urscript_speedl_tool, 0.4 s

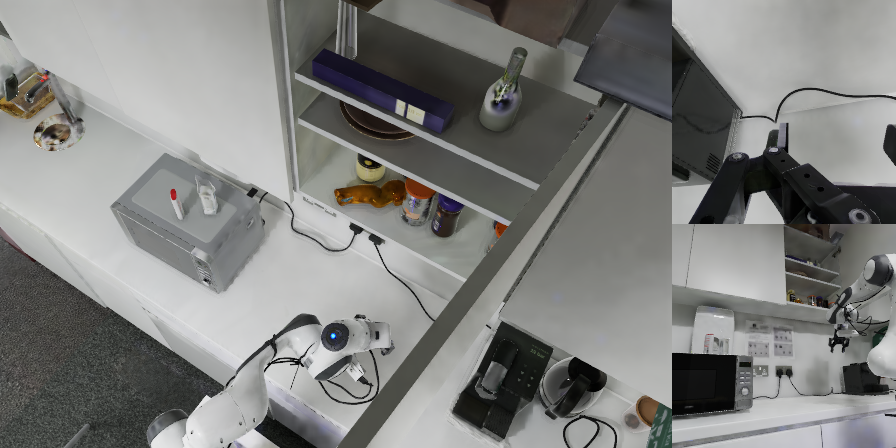R 146 1553 595, 41 84 35, -65 1 76, 73. Camera 1862, 1 85 53, 100 -1 0

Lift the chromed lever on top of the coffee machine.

speedl(in_tool([-0.026, -0.143, 0.032, 0.00, 0.11, 0.02]), a=5)
rq_move(41)
